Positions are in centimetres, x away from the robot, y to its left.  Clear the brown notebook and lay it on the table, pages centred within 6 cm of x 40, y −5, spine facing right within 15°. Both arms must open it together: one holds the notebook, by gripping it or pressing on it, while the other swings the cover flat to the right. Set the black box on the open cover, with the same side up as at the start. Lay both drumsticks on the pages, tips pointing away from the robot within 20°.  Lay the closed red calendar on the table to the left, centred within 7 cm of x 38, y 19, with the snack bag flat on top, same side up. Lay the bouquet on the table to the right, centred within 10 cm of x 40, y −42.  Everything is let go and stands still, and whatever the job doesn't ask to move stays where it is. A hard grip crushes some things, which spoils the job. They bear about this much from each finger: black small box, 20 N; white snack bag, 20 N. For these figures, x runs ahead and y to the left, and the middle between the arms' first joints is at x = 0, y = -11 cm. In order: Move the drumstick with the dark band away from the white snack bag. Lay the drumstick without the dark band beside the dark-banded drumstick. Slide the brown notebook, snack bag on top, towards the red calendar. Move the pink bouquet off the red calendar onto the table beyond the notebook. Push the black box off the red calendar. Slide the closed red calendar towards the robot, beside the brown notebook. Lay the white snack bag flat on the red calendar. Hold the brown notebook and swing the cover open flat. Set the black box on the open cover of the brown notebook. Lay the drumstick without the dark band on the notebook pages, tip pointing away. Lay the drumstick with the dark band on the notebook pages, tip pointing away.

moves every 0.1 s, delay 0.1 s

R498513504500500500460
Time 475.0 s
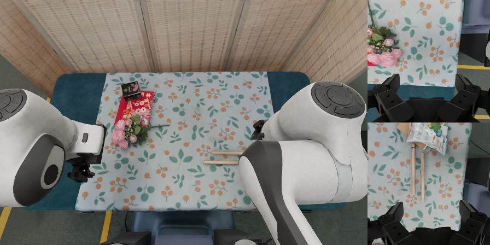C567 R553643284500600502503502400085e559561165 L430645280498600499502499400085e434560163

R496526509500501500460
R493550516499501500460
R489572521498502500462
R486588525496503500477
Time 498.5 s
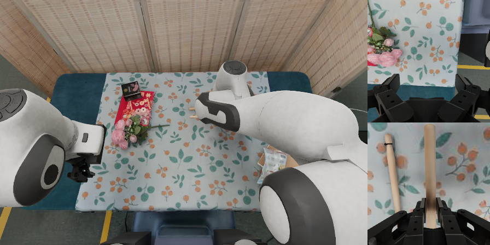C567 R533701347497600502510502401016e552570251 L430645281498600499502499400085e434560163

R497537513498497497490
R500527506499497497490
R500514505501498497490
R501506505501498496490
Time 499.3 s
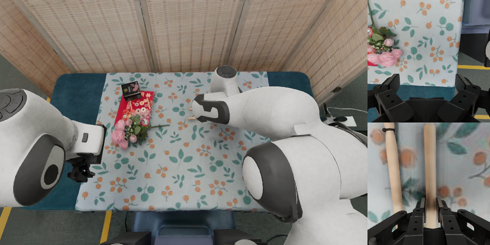C567 R532716352497600499512499401016e551580262 L430645281498600499502499400085e434560163

R501500503501499497522
R501500503501499497522
R501500503501499497522
R501500503501499497515
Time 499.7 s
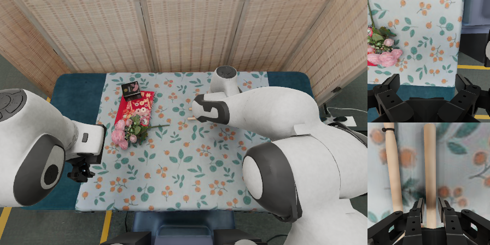C567 R532716352497600499512499401030e551581262 L430645281498600499502499400085e434560163

R501499504501499497500
R500498503
R499498502
hold
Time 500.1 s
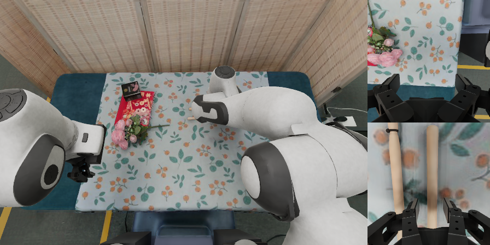C567 R532716353499600500514500401038e550581263 L430645281498600499502499400085e434560163

hold
hold
R502500499
hold
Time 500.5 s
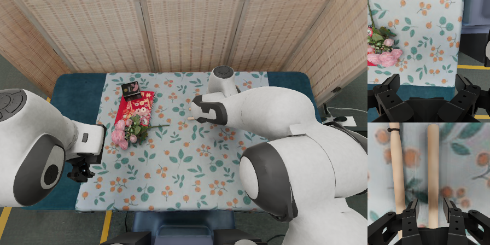C567 R532716353500600500513500401038e550581262 L430645281498600499502499400085e434560163

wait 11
R500486499
R500473499
R507455494500504500540
R514439488500507500540
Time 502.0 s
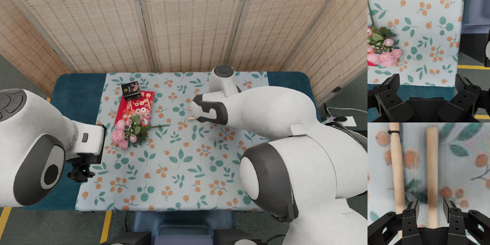C567 R532714353500600499513499401038e550580261 L430645281498600499502499400085e434560163

R535447470500512500540
R553461453500515501534
R566479438500516501522
R571491431500517502510
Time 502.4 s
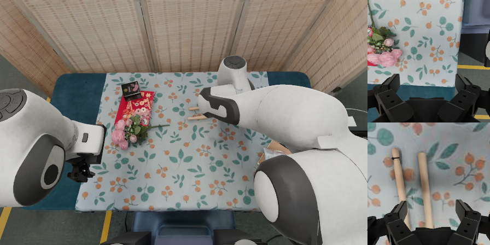C567 R542701348502600499503499400079e553572253 L430645281498600499502499400085e434560163

R570495432502517502500
R566495434503516503500
R564493436503515503500
R563492438503515502500
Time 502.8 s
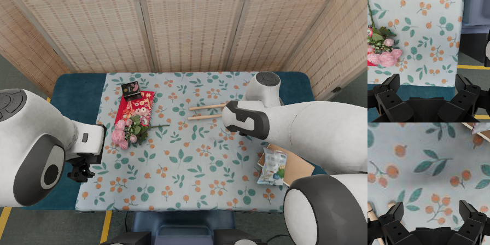C567 R568702328502600497483498401085e560563241 L430645281498600499502499400085e434560163

R564491439503514502500
R564491440504514502500
R563492440504514502500
R563492441504514502500
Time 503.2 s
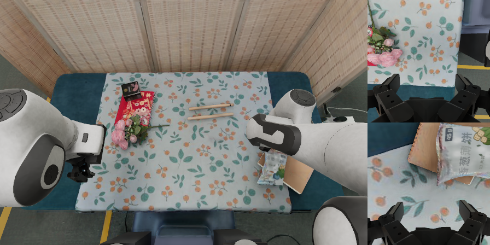C567 R587701313502600497470497405085e564559233 L430645281498600499502499400085e434560163

R562493441504513502500
R562493443504513502500
R562493443504513502500
R563494444504513501500
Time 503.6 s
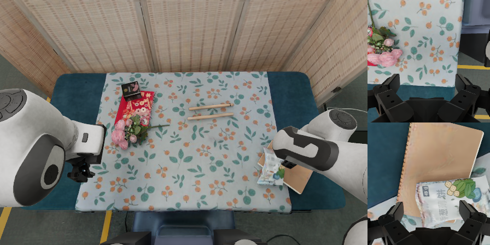C567 R608701296501600496456497410085e569557226 L430645281498600499502499400085e434560163

R561496447504514501500
R559498449504514501500
R543505462504512501500
R529511474504510500500
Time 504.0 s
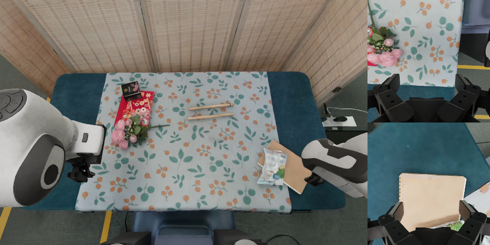C567 R628701280500600496443497418085e573556221 L430645281498600499502499400085e434560163

R512512489504506500500
R503511498503503500500
R499508502
R499505503
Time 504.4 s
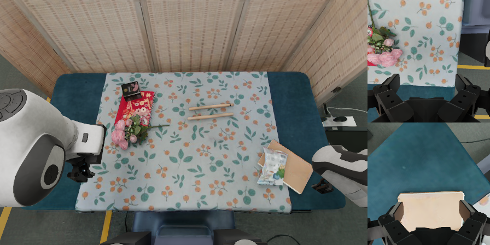C567 R634703274500600498438498422085e575557221 L430645281498600499502499400085e434560163

R499503503
R499503504
R499503502
R498503501
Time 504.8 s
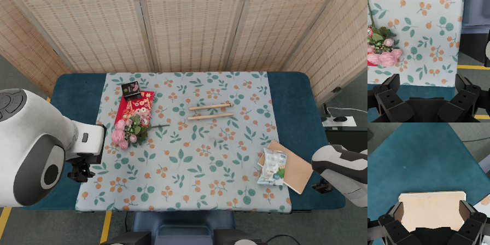C567 R634703275500600499437499422085e575557222 L430645281498600499502499400085e434560163

R498502500
hold
hold
hold
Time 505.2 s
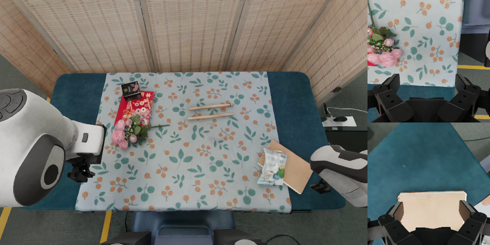C567 R634704275500600500438500422085e575557223 L430645281498600499502499400085e434560163

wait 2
R506508495
R512517491
R516525488
R518529485
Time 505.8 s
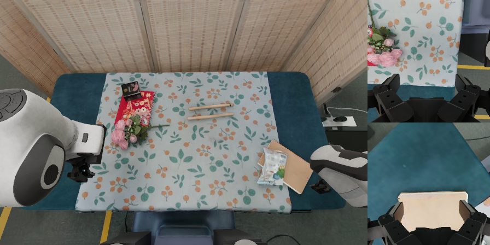C567 R634705275500600501438501422085e576558224 L430645280498600499502499400085e434560163

R517529487
R514523492
R511518498
R508514502
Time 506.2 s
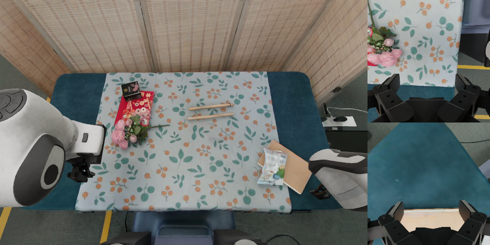C567 R638714270500600500438500422085e580561230 L430645280498600499502499400085e434560163

R507512504
R506511504
R506509503
R506510503
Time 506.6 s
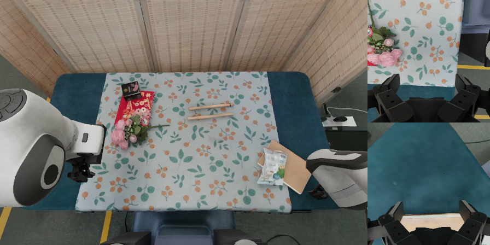C567 R638717270500600500438500422085e582563233 L430645280498600499502499400085e434560163

R506510503
R506508503
R506506503
R506504503
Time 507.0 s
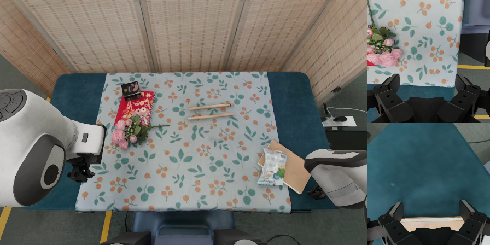C567 R638719270500600500438500422085e583564235 L430645280498600499502499400085e434560163

R506502503
R505501502
R503501501
hold
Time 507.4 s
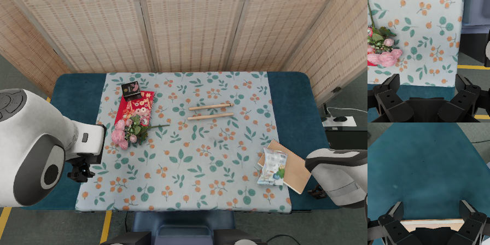C567 R639719271500600500438500422085e584565235 L430645280498600499502499400085e434560163

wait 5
R496499502
R493499505
R490499507
R488499510500499500500
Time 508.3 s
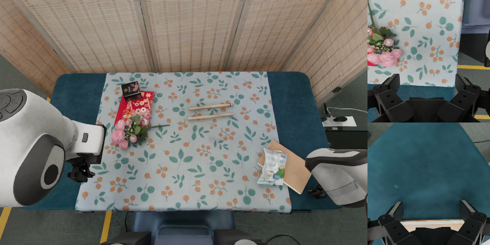C567 R639720272500600500438500421085e584565236 L430645280498600499502499400085e434560163

R485499514500498500500
R482499517500498500500
R479499520500498500500
R477499521499498500500
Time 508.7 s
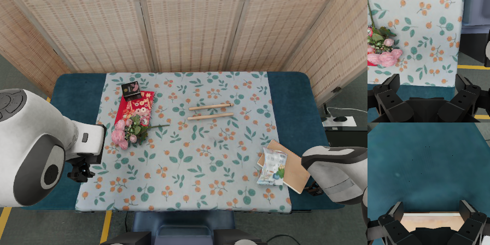C567 R636720275500600500441500420085e583565237 L430645280498600499502499400085e434560163

R476499522499498500500
R475498522499498500500
R475498521499498500500
R475498520499498499500
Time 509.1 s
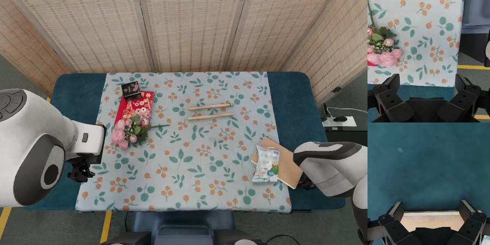C567 R630720281499600501443500418085e581565238 L430645280498600499502499400085e434560163

R475498519
R474498518499499499500
R474498517
R474498517
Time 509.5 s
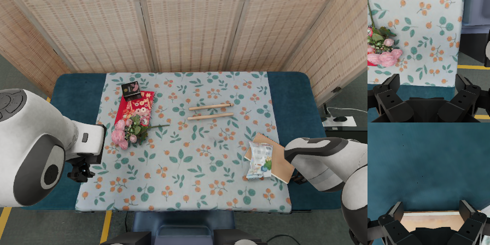C567 R622720287499600501445500416085e578565240 L430645280498600499502499400085e434560163

R474498516
R473497515
R473497514
R472497514499502499500
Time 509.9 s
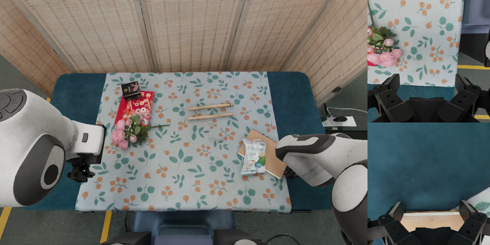C567 R615720292499600500445500416085e575565242 L430645280498600499502499400085e434560163

R472497513499503499500
R471496512499504499500
R471496511499505499500
R471496511500505499500
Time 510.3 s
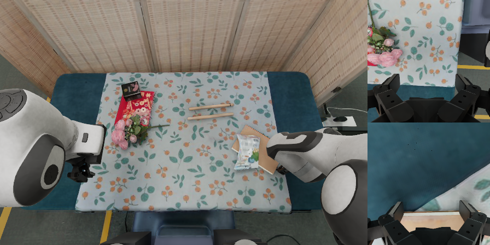C567 R608720296499600500443500418085e571565243 L430645280498600499502499400085e434560163

R471496510500506499500
R471496509500507499500
R473497508500507499500
R475498506500507499500
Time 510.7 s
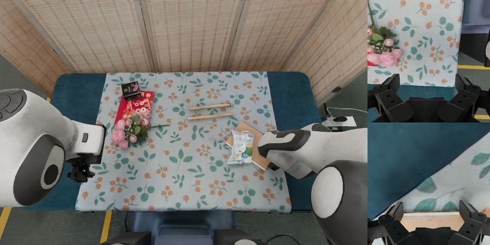C567 R601720299499600500439500421085e569565244 L430645280498600499502499400085e434560163

R483498503500505499500
R490498500500503499500
R494498498
R496498497
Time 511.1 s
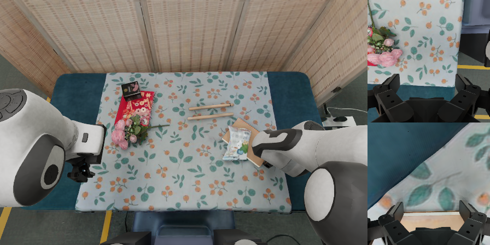C567 R597720301499600500436500423085e567565244 L430645280498600499502499400085e434560163

R496498497
R496498497
R496498498
R497498498
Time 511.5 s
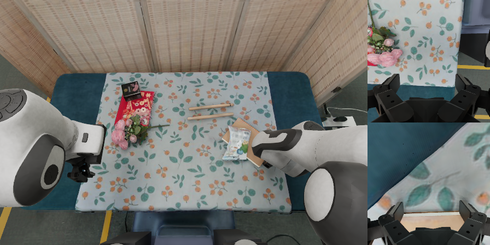C567 R596720301499600500435499424085e566565244 L430645280498600499502499400085e434560163

R499497499
R501497499
R502497499
R502497499
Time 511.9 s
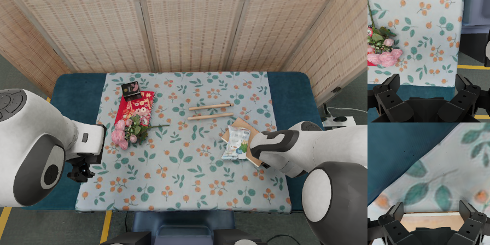C567 R595721301500600500435500424085e566565244 L430645280498600499502499400085e434560163

R502497499
R501497499
R501498499
hold
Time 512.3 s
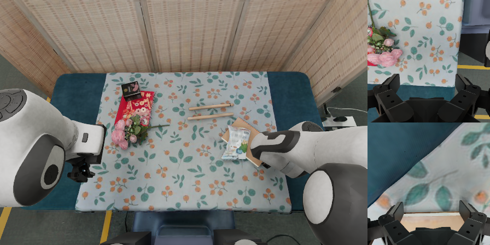C567 R596720300500600500435500424085e566565243 L430645280498600499502499400085e434560163

hold
hold
hold
R503489498 L513505505500498499500
R506476495 L527510509500496498500
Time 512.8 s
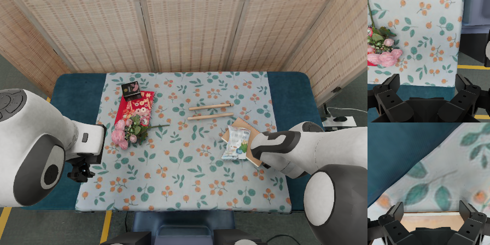C567 R596719300500600500435500424085e566564242 L430645280498600499502499400085e434560163

R519457496 L552519518501491497500
R528441497 L573528525501488496500
R549442499 L586535530501486495500
R566449502 L591538532500486494500
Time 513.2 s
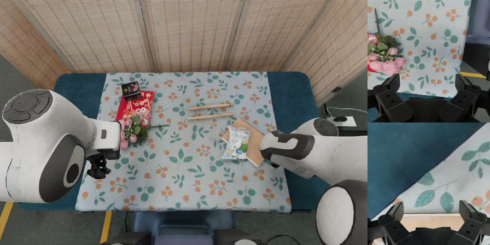C567 R603710299501600500436501423085e567561235 L443648284500600501509501400085e435558167

R580459504 L591538534499485494500
R589469505 L590536536499485493500
R592474506 L591534538499485493500
R592477508 L592534539499485492500
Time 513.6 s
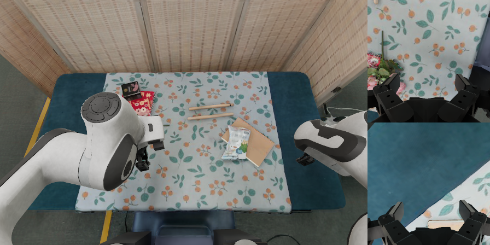C567 R628693299501600502434502425085e571558227 L472660293504600504525503403085e438554184

R590481511497499501500 L593534538499484492500
R588484514497499501500 L595535538499484492500
R572491515498499502500 L595535537499484492500
R558496516498499502500 L594536538500485493500
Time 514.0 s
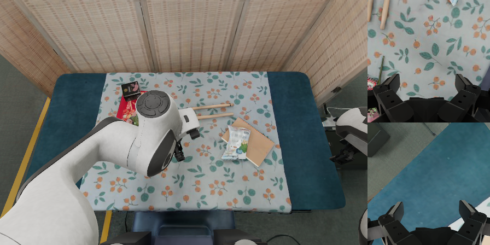C567 R651685298502600501434502425085e576560229 L494668301510599506538502407085e441553202

R535504515499498502500 L593536539501486494500
R518508514499498502500 L594536540501487495500
R506509512499498503500 L595537540501487495500
R501509510500499503500 L595537540502486495500
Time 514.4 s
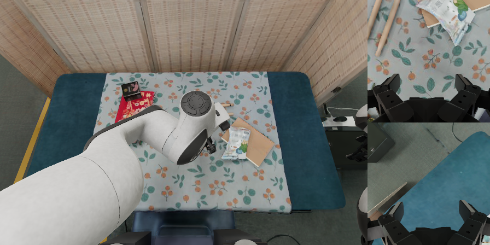C567 R662683300503600500434502425085e579563234 L520677310513599510550501414085e447559224

R500507510500499503500 L594538541503486495500
R501506510501499503500 L593538542503486495500
R501506509 L593538542503486495500
R502505507 L593538543504486496500
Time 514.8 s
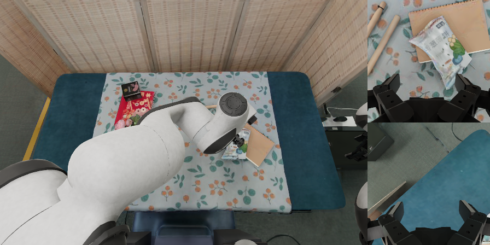C567 R662684301501600500434501425085e580564236 L546687318517598513562500421085e459571241

R502504504 L592537543505487496500
R502502501 L590536543505487497500
L575531537504489498500
R500498498 L561525533504491499500
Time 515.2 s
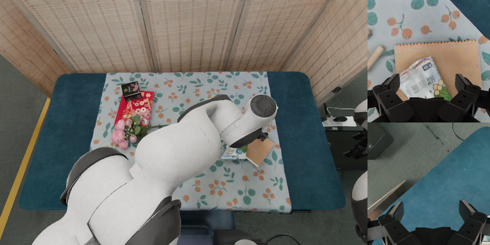C567 R662685303500600500435500424085e581565238 L571697326519597518571499430085e474588249

R499497498 L538516527503494499500
R498497499 L520508521503496500500
R497497499 L508502516503497501500
R497497500 L502498512503497501500
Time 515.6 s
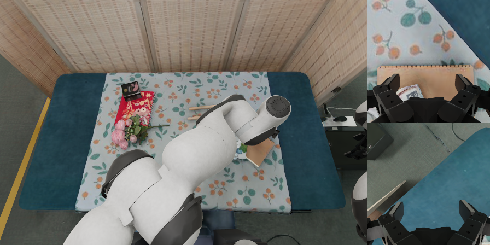C567 R663685302500600500435500424085e581565238 L583703331520596519574498433085e483601252

R497497499 L501497509502498501500
R498497499 L501499506502498501500
R498498499 L502500504
R498498499 L502502503
